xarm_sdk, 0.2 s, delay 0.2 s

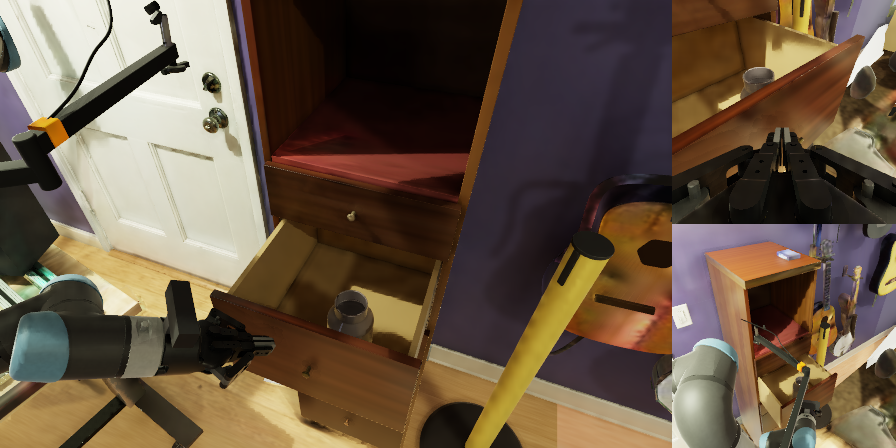R 709 -289 -141, 74 40 -53, 48 -88 1, 1. Camera 863 -617 418, -8 74 -67, 99 10 -1
arm.set_servo_cartesian([709.1, -288.9, -140.8, 179.3, -57.8, 29.4])
arm.set_gripper_position(11)

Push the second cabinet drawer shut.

arm.set_servo_cartesian([715.2, -266.7, -140.9, 179.7, -57.9, 29.1])
arm.set_gripper_position(0)
